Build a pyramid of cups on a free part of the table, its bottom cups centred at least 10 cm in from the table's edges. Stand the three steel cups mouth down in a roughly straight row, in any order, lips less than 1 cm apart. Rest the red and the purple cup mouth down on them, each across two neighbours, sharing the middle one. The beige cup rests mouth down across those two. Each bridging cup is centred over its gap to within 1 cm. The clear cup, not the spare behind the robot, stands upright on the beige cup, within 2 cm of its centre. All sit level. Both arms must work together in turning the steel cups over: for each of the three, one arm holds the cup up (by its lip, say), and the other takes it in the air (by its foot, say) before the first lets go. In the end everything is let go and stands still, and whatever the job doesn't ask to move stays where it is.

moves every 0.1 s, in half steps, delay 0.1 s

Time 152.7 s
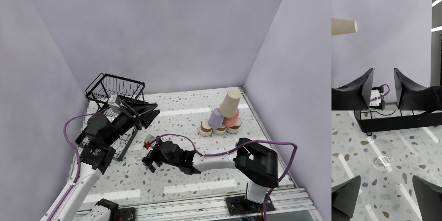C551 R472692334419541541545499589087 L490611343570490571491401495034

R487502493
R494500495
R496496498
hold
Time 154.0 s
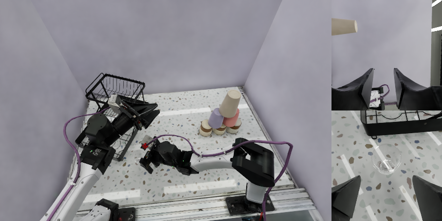C551 R470693333417540539543500590087 L490611343570490571491401495034

R471544509
R471538511
R469528513
R468518515
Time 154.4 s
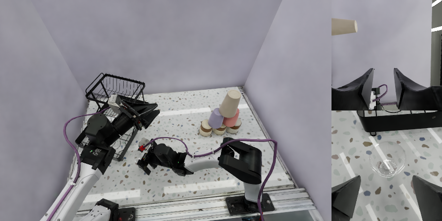C551 R466701334418542539543500590087 L490611343570490571491401495034

R472514516
R481510512
R485510511
R487510511
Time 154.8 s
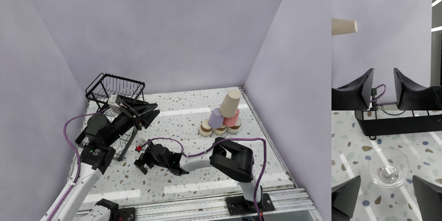C551 R462704336418541539543500590087 L490611343570490571491401495034

R487510511
R491510509
R491510509
R491510509
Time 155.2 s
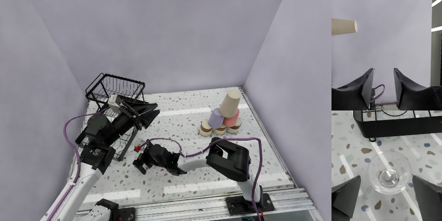C551 R461705336417541539543500590087 L490611343570490571491401495034

R491508509
R495506508
R499504506
R499500506
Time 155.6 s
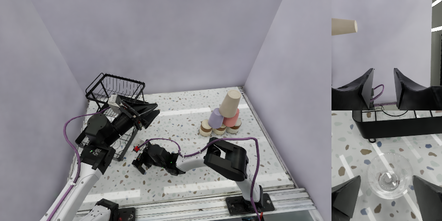C551 R459706337417541539543500590087 L490611343570490571491401495034

R499500506
R501502506
R502502504
R502502504
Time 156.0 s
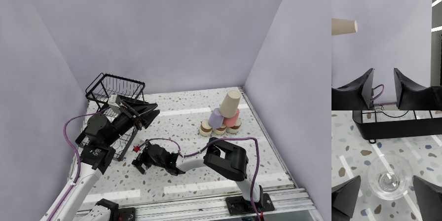C551 R459706337417540539543500590087 L490611343570490571491401495034

R504502504
R504502504
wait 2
R500502498500498498460
R500502498500498498460
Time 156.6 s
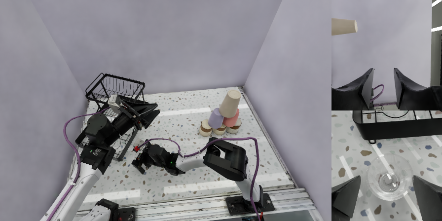C551 R459706337417540539543500590083 L490611343570490571491401495034

R502502498500498498460
R502502498500500498460
R502502500500500498460
R502502498500500498460
